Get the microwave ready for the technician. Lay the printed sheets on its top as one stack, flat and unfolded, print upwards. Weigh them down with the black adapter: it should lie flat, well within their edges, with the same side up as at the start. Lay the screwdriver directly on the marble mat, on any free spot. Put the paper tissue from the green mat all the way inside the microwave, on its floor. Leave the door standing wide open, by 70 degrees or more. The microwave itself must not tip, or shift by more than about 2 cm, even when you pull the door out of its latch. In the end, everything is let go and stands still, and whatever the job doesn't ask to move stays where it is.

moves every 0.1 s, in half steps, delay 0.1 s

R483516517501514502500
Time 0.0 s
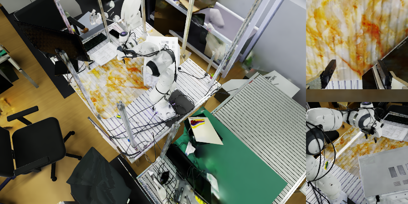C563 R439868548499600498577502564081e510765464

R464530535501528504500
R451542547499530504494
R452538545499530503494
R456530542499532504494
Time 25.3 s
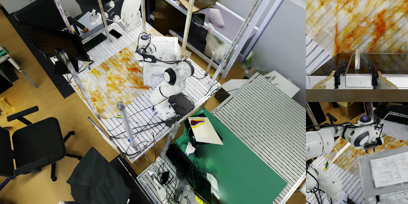C563 R470869539486599500505501600044e542768445

R498532501
R500528500
R500534500
R498528501
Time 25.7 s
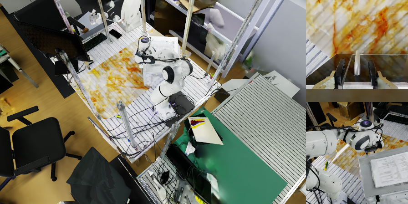C563 R470876539487599500505500600044e539767447

R498518501
R497514499
R498514501
R497514499
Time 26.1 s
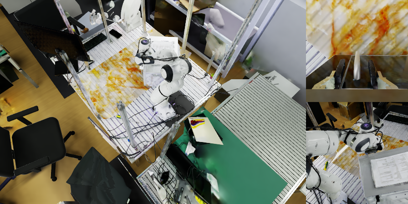C563 R470879539487599500505500600044e537766449

R498516501
R500516500
R498508501501500502460
R497502499501500502460
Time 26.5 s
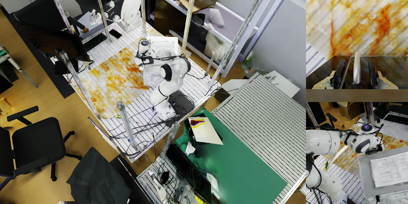C563 R470882540486599500505500600030e536766450

R497498499501500502470
R499500498500500500487
R499498498500500500487
R499500498500500500487
R499500498
R499500498
R499500498
R499500498
R490500502500502500490
R482498502500506500490
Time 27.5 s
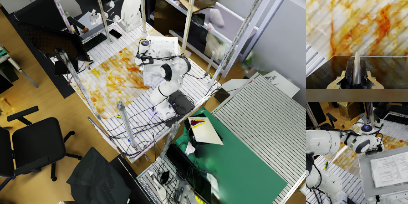C563 R470882540486599500506500600013e536766451

R474498505500508500490
R468498505500508500490
R447498511501514502490
R431498516501520502490
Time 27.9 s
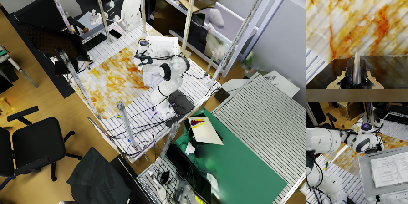C563 R465882541486599502513500599013e532765453

R427498522500520500490
R432498523500520500490
R433498526500522500490
R434498528500522500490
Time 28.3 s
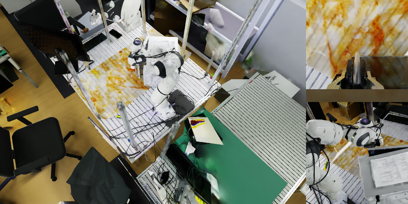C563 R451882545487599504529500596013e522765460

R433496533500522500490
R436496534500522500490
R437496538500522500490
R440496539498522501490
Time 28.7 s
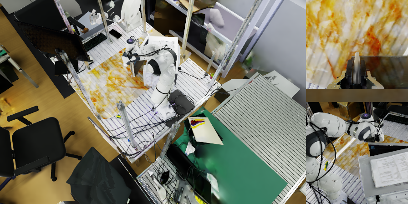C563 R439882552488599506545500589013e511765466

R441496543498522501490
R442496545500522500490
R445496548500522500490
R446496550500522500490
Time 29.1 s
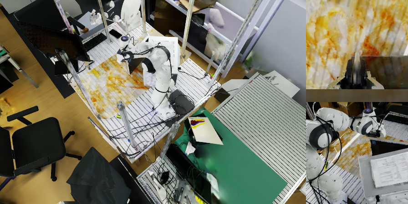C563 R427882560489599508559500581013e501768472

R449496553500522500490
R450496554500522500490
R454496555500522500490
R455496557498522501490
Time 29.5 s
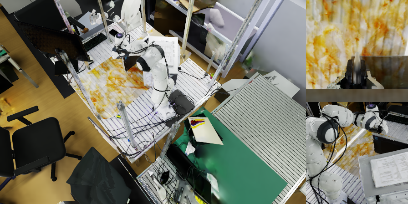C563 R418882571491599510572500570013e491773479

R458496560498522501490
R459496562500522500490
R463496562500522500490
R464496564500522500490
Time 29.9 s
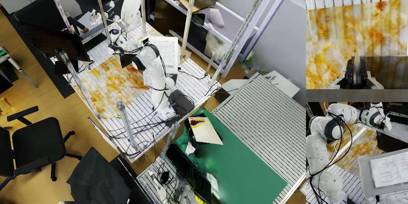C563 R410882582492599511582500557013e482780486

R467496567500524500490
R470496569500522500490
R473496567500522500490
R476496568500522500490
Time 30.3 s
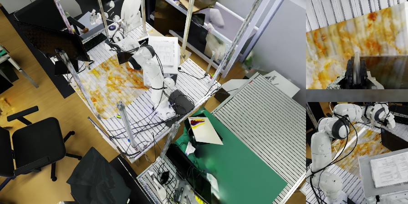C563 R404881597495599513592500540013e474791494

R478496570500522500490
R481496571500522500490
R489496545500514500490
R491496539500512500490
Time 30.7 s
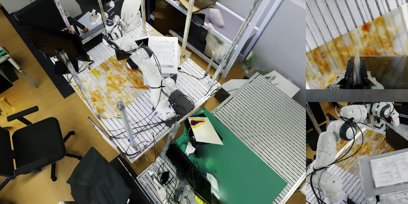C563 R401882608496599513596500528013e470801502

R493496539500512500490
R492496548500514500490
R494498530500508500490
R495496521500506500490
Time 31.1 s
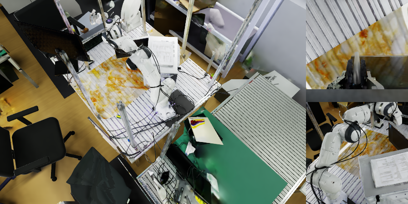C563 R401882615498599513598499521013e469808507

R497494520501506502490
R496494525501508502490
R497496520500506500490
R496498518500506500490
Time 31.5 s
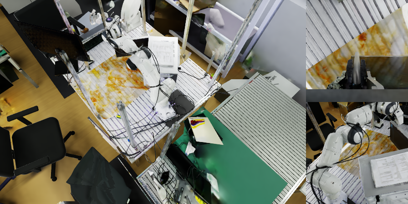C563 R400881618498599514599500516013e468814510

R496498518
R497496516501506502490
R497494516
R497496510e503528514
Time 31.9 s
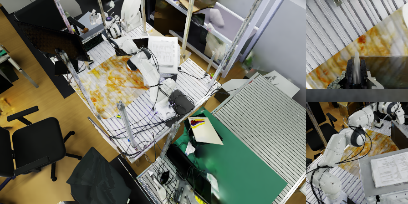C563 R400881621499599514599500513013e468819513

R496498506e502522510
R497496503e502514506
R497496503
R497496503
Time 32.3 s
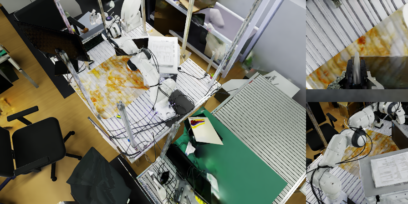C563 R400881621499599514599500513013e468821514

R496496501
R496496501
R496498501e501508504
R496498501
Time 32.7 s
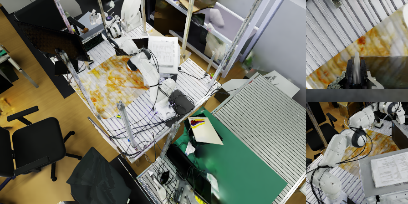C563 R400881622499599514599500512013e469821514

R496498501
R496498501
R496498501
R496498501
R496498501500500500540
R496498501500500500540
R502502499498500501534
R510512503498502501514
R505506502
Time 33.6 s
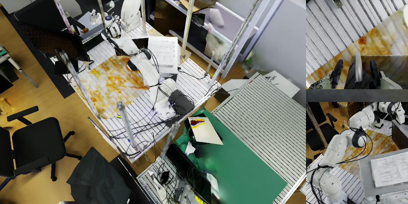C563 R400881622498599514599500512054e468822514

R499498496
R499498496
R503502501
R502476506513500500500
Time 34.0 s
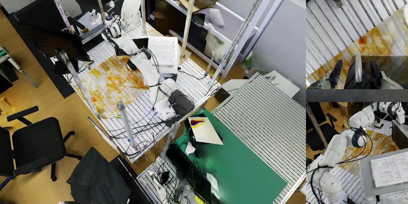C563 R400880622498599515599500512054e468817511

R501466502517500500500
R499444492527500503500
R504432492534500505500
R505420496540500505500
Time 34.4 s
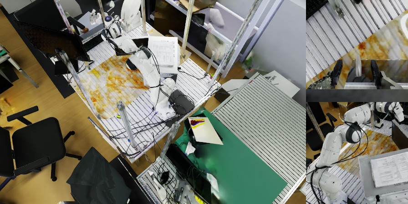C563 R399869623495594532599500513054e469805503

R507432461527502503500
R505444443518502502500
R506466430504500501500
R504478430497500499500
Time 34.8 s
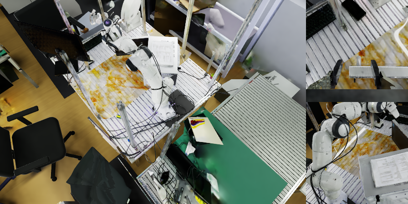C563 R399857613494589545599500513054e472790490

R505488432493500498500
R505490432493502498500
R505490426491502499500
R506488428490500497500
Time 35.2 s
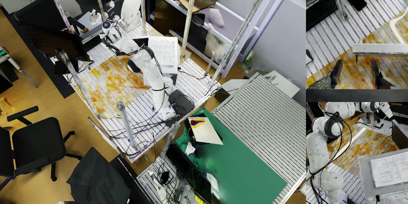C563 R400854598495592540599500512054e477782482

R505490437491500499500
R502492448493500498500
R504494458494500500500
R502498476
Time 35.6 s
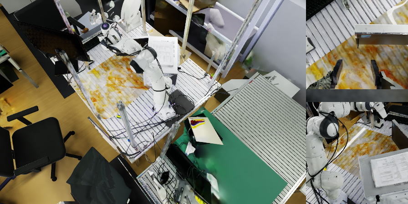C563 R400852587496594534599500513054e481777478

R503498480
R501498480497502499500
R500496477
R501494480497500499500
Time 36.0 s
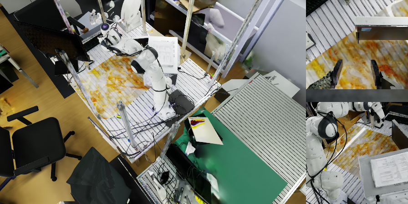C563 R400852583496594533599500512054e483776476

R503498486
R503500484497500499500
R500498483
R500498483497500499500
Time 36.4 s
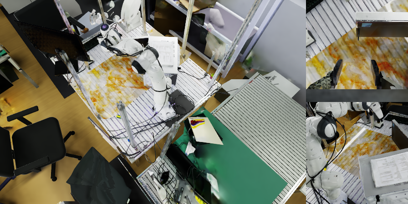C563 R400851580496595531599500513054e484775475

R503498490
R503500497
hold
hold
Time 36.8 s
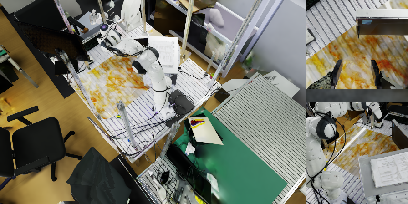C563 R400851578497595530599499513054e484774473

hold
R488512479498496501500e501498496
R454550419491484499500e496498484
R414600333484466497500e492496471
R397642252479450495500e486496456
R418662193476440492500e491494446
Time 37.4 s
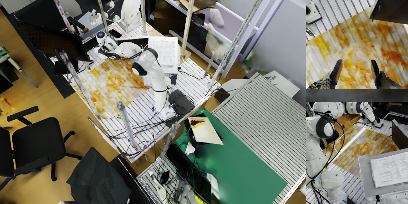C563 R386869547494598520593498536054e483774470

R467594310484464497500e498494467
R495594293485462495500e504494464
R536616236481442488500e508492457
R532604259483460489500e504494458
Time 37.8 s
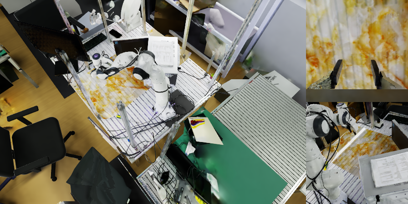C563 R384894495498600503573499568054e482773461

R556596280489462493500e503496456
R608584310489446487500e515494465
R597574322490464489500e514494467
R599566340494470494500e512496464
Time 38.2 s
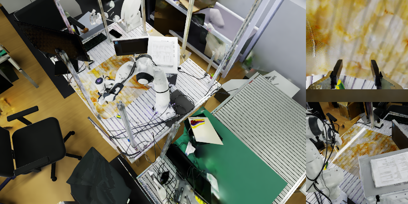C563 R402914446505600497549500587054e484772452

R611548400494462489500e513496476
R642558376495464487500e518494468
R589536412499478496500e515496476
R521506488497494499500e503498497
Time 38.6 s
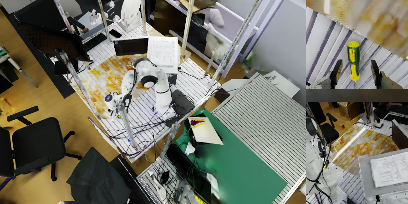C563 R425923426513599497527499596054e486771446

R489496517
R497498503
R504500492
hold
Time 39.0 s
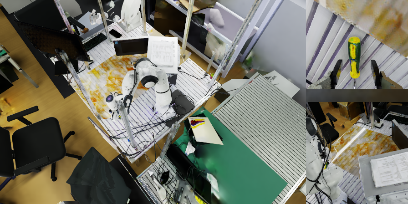C563 R424923428513599496527500596054e486771446

hold
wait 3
R500518500
R500536500
R499544498
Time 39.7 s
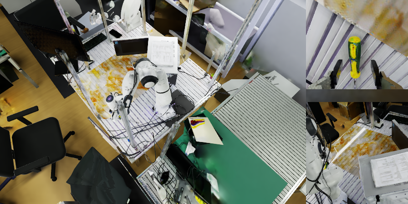C563 R424925429513599496527500596054e485772445

R497536497
R497516497
R497508499
R497506499500500500460
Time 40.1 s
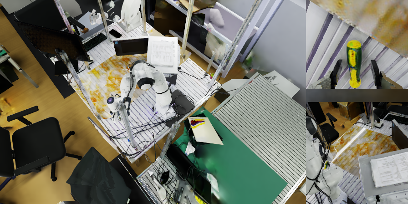C563 R424930429513599496527500596054e480775444

R497504499500500500460
R499502498500500500460
R500502500500500500474
R500502500500500500474
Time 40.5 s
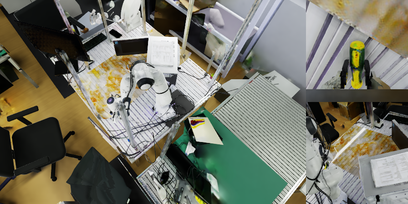C563 R424931429513599496527500596027e480774444

R500502500500500500474
R500480500
R500458500
R500460500
R503482503
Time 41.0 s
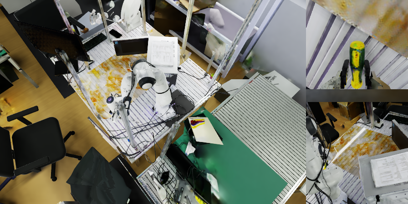C563 R424924428513599495527501596027e483773445

R503508503
R501506502
R498496501
R498496501
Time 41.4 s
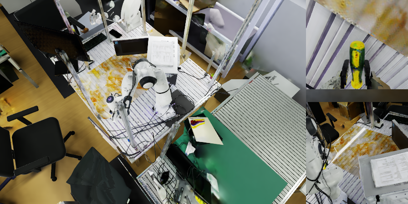C563 R424925428513599496527501596027e484772445

hold
hold
hold
R483492519
R466484540
